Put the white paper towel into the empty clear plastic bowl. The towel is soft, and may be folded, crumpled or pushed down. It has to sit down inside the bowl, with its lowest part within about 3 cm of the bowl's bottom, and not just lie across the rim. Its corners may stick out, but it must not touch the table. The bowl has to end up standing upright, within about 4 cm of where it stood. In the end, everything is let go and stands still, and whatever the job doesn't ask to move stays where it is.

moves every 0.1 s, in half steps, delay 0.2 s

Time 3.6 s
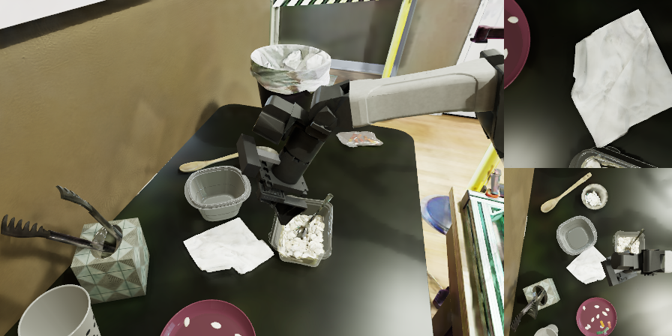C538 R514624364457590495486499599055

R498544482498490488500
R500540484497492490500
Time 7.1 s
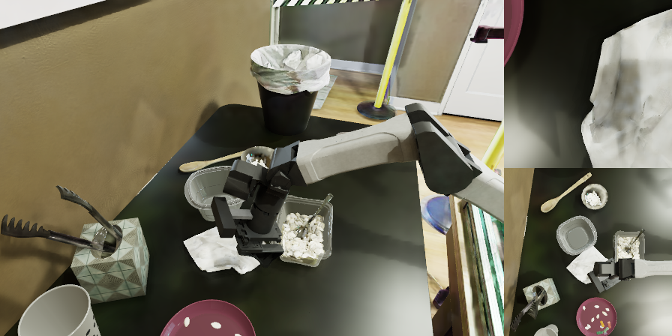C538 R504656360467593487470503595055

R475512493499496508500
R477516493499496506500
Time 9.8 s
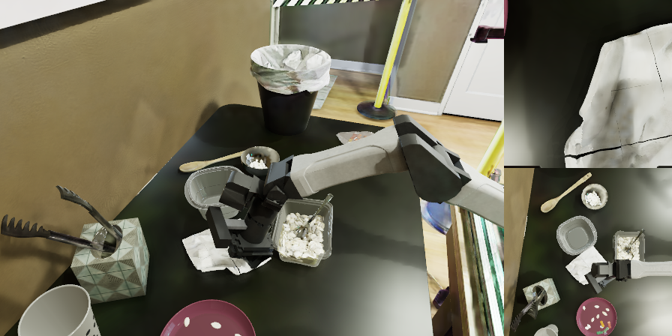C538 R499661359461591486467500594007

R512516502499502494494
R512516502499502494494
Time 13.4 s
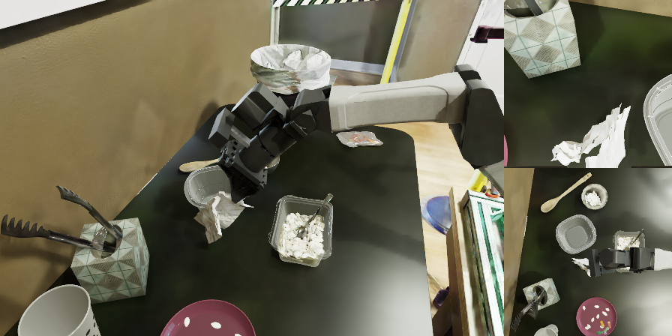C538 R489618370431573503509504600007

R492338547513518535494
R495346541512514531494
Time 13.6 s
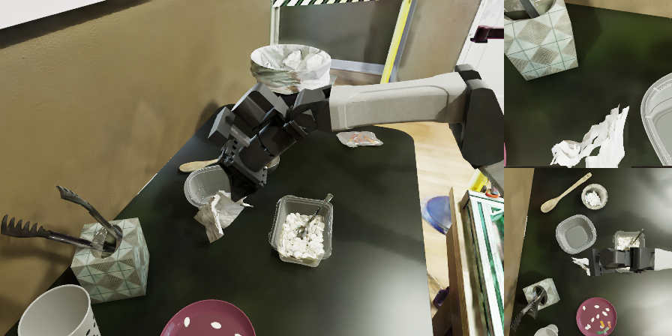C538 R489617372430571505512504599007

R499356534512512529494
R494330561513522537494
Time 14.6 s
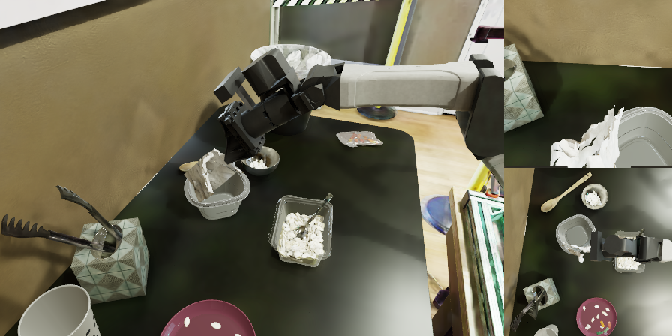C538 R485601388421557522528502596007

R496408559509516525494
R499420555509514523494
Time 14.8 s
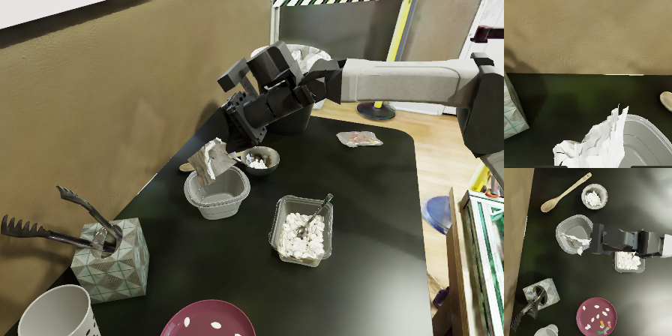C538 R485598392420554525531501595007

R501430552509514519494
R506442542506512513494
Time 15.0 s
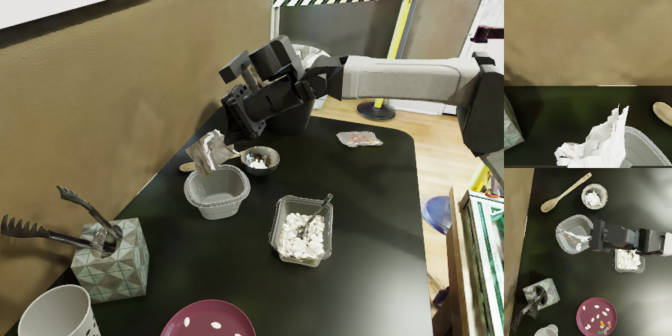C538 R484595395418550528533502594007

R503446536506510513494
R500448532506510513494
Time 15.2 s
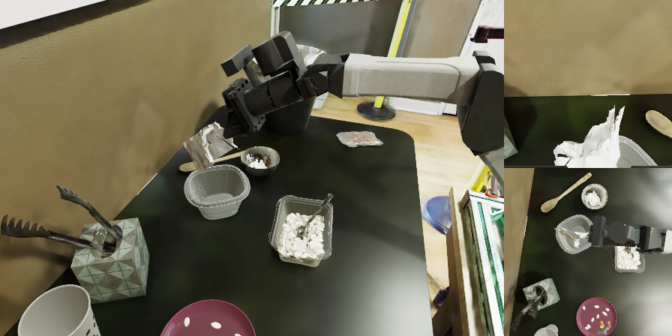C538 R484594398418548530535501594007

R501454534506510511494
R501454538506510511494
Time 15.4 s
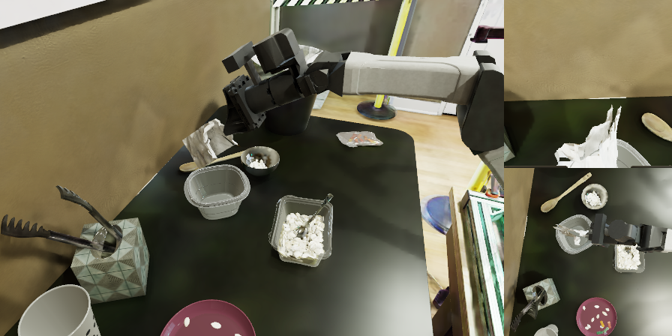C538 R484593399417547531535502593007

R501452540506510511494
R505452536506510511494
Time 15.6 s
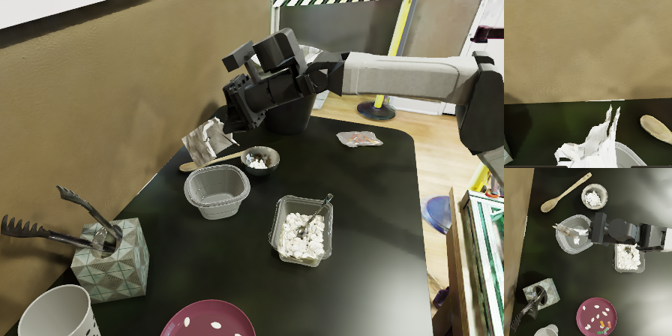C538 R484593400417547531536502593007

R506452527506508511494
R505454522505508509494
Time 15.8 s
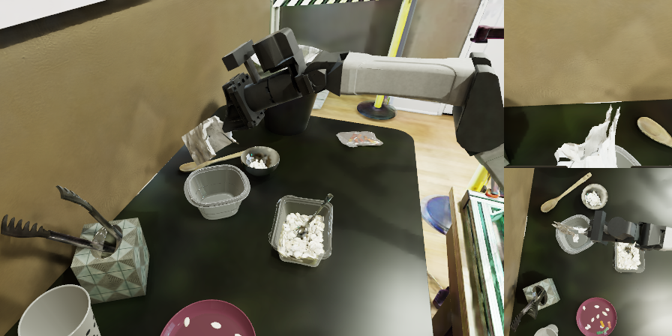C538 R484593402417546532537502593007

R504458518505506509494
R506458517505506507494
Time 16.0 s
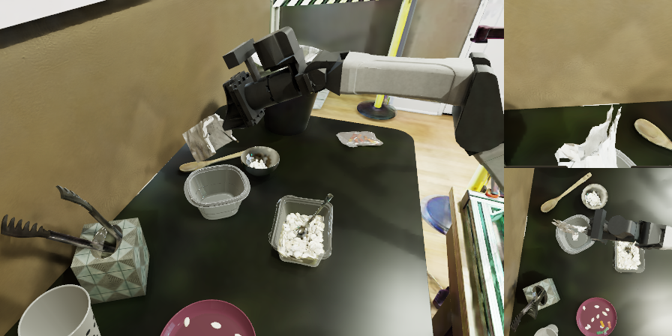C538 R483592402417545533538502593007

R506460515505506507494
R506460515505506507494
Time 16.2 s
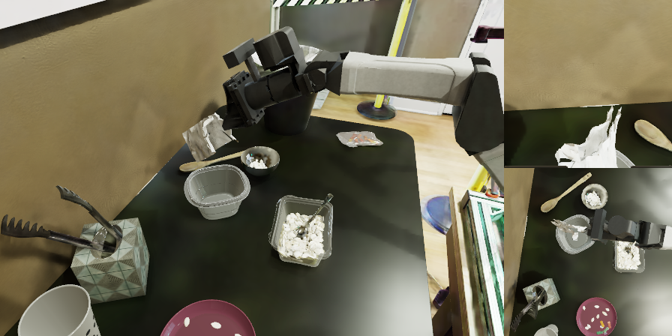C538 R483592403417545533538502592007

R506462511505504507494
R503464506503502506494
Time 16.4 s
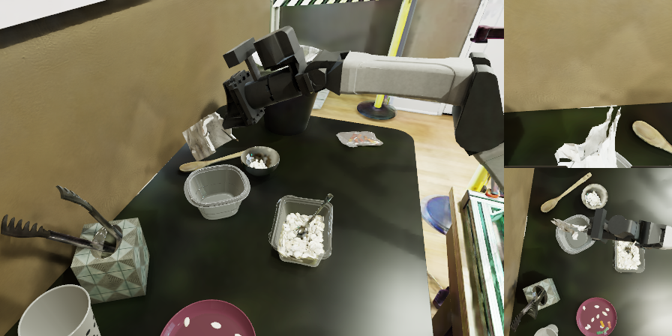C538 R484592404417545534539502592007

R502466502503500506494
R502472498
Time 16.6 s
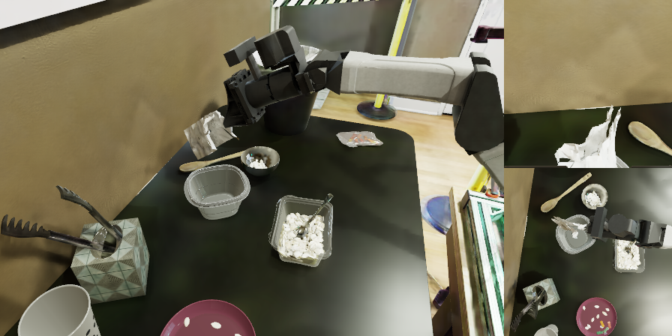C538 R484591405417543536540501592007

R503486496
R503488496
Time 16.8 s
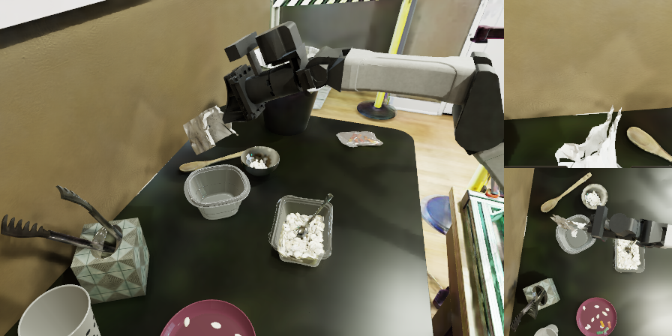C538 R483589405417542536540501591007

R503488496
R503490496
R504496497
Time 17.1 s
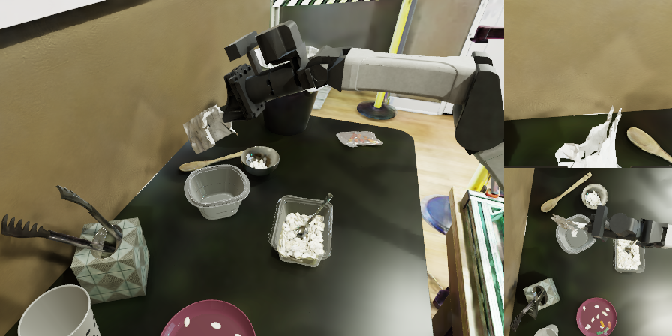C538 R483588405417542536540501592007

R502504498
R500512498
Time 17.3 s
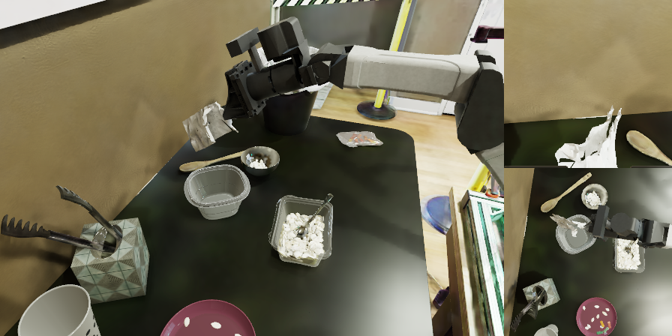C538 R484586405416540536540501592007

R500516498
R500516498
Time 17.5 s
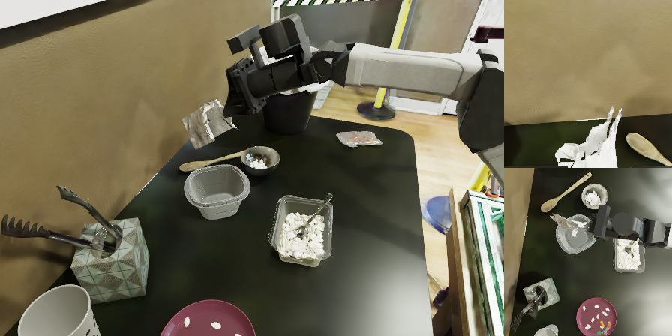C538 R484585405416540536540501592007

R500516498
R500512498
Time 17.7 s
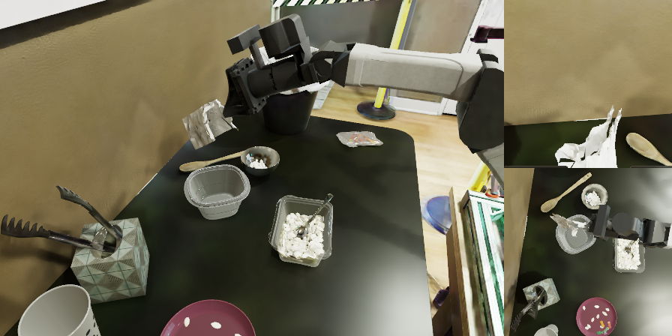C538 R484585405416540536540501592007

R500510498
R500508500
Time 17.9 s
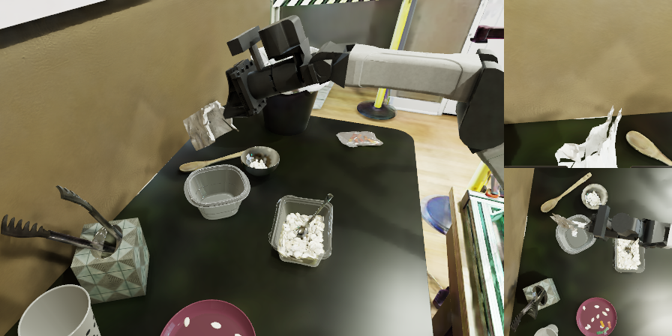C538 R484586405416541536540501592007

R498506500
hold
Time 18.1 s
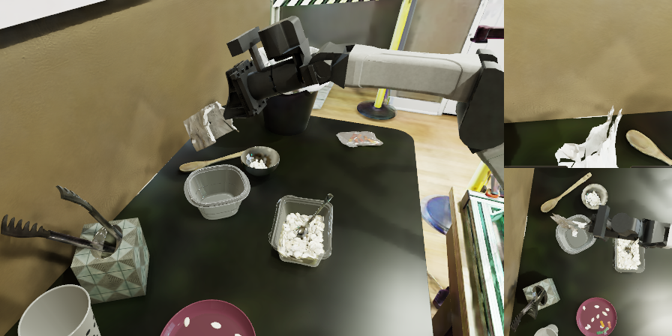C538 R484587405417541536540501592007

hold
R499526496497500494494
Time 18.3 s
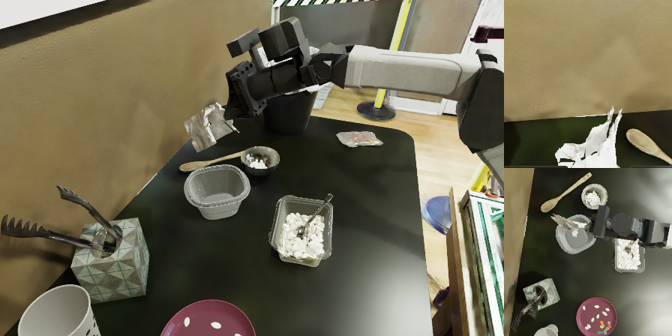C538 R484587405417542536540501592007

R501552494494500489494
R503580492492500483494
R507610489491498475494
R505618491488500473494
R503632492488500473494
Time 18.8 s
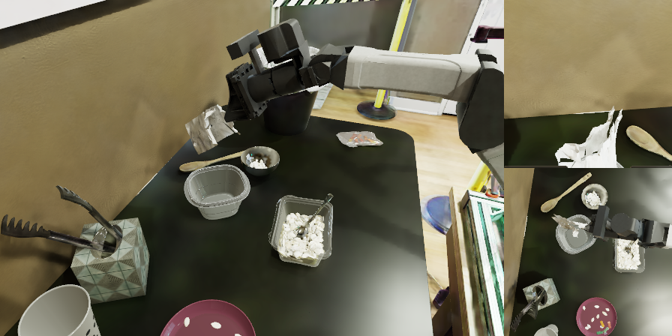C538 R485590404418545536540501591007

R501640490488498473494
R501630490489498475494
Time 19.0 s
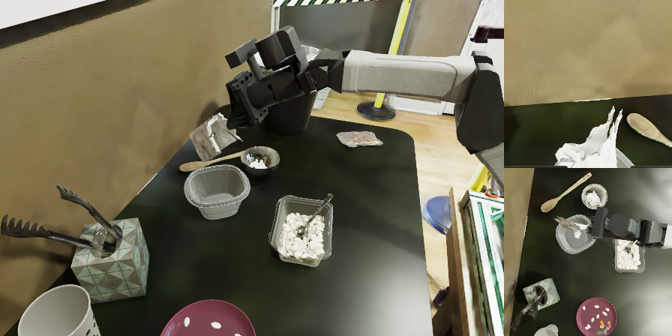C538 R486597404420550534540501591007

R497628492491498477494
R491626495491500481494
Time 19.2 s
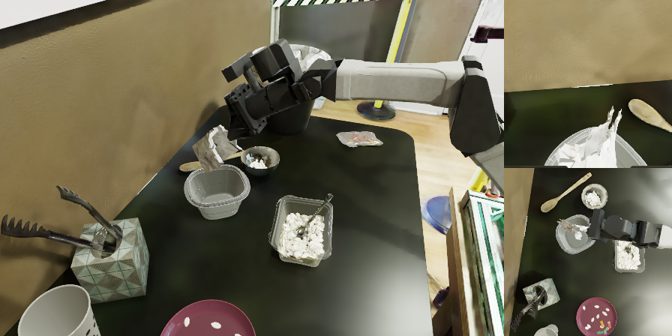C538 R486604404423554533540501591007

R482618502494500489494
R475606505
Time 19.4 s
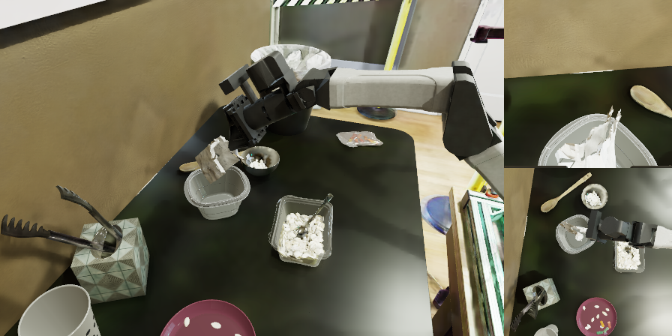C538 R486611404425558532541501591007

R478576505
R479564507500500500494
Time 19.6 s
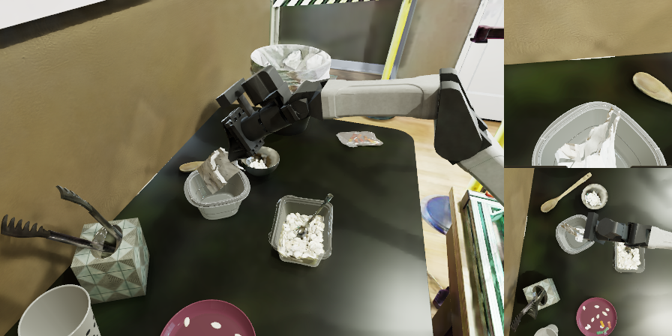C538 R484619404426560532541501591007

R475550509
R475546511503500506494
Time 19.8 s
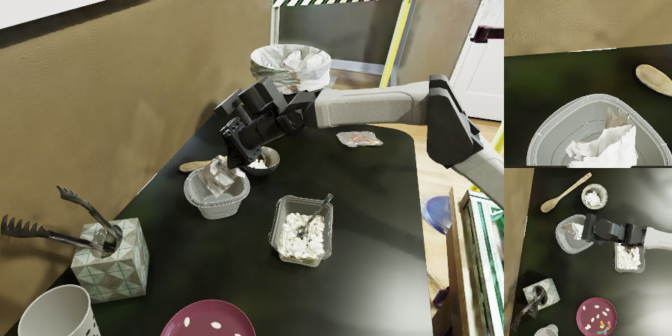C538 R484623405427561532541501591007

R481550509
R485552506
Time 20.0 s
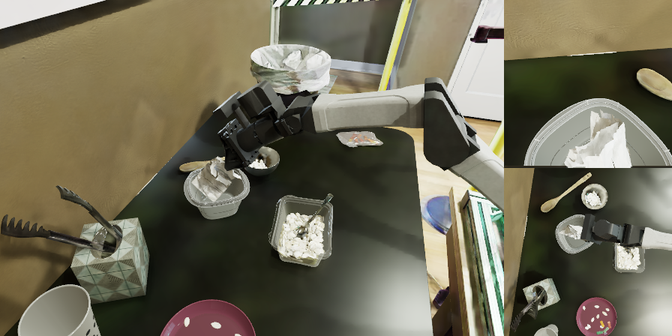C538 R482624406425558532541501591007

R486554504
R485548506500500500494
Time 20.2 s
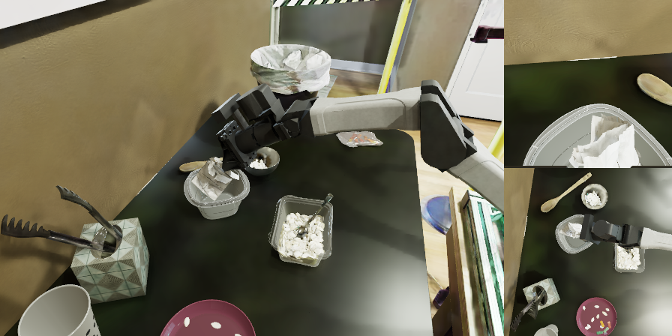C538 R481625406425557533541501591007

R485542506
R485538506
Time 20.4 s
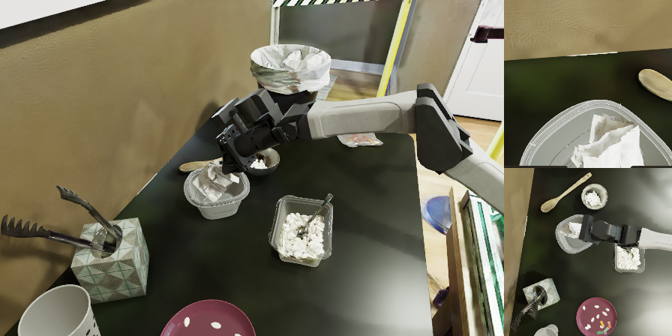C538 R480628406425558532541501591007

R486542504500500500494
R488540504
